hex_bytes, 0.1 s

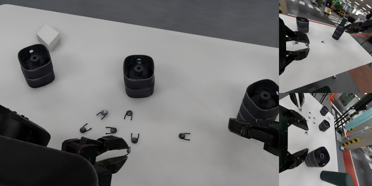R 234 821 485, -41 61 68, 90 40 19, 74. L -37 872 431, 63 63 45, -14 66 -74, 20. Camera 951, 0 83 56, 100 0 0

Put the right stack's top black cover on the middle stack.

8459187D37C983C69402E7B27F87B46987FB924FFF
